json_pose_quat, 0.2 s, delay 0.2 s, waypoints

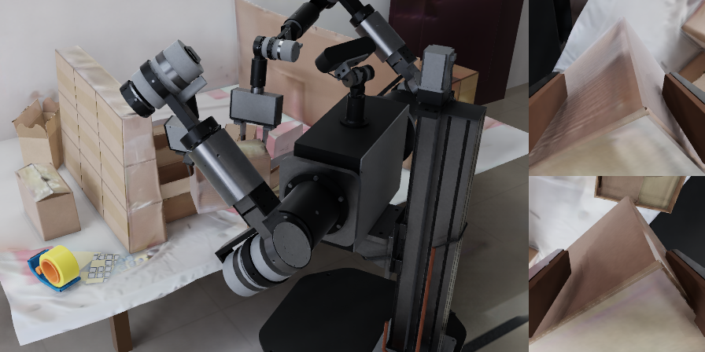R 407 -97 291, -2 19 -98, -100 -9 0, 57. L 457 94 292, 1 -21 -98, 100 8 -1, 57. Base. Head -22 47. Camera -429 1372 1191, 41 -76 -51, -88 -48 0
{"right": {"position": [0.407, -0.097, 0.291], "rotation": [0.065, -0.734, 0.672, 0.072], "gripper": 0.057}, "left": {"position": [0.457, 0.094, 0.292], "rotation": [0.075, 0.674, 0.731, -0.072], "gripper": 0.057}, "base": [0.000, 0.000, 0.000], "head": [-0.389, 0.818]}

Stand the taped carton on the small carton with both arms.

{"right": {"position": [0.407, -0.187, 0.291], "rotation": [0.054, -0.811, 0.576, 0.081], "gripper": 0.056}, "left": {"position": [0.406, 0.010, 0.292], "rotation": [0.081, 0.576, 0.811, -0.063], "gripper": 0.056}, "base": [0.000, 0.000, -0.001], "head": [-0.386, 0.817]}
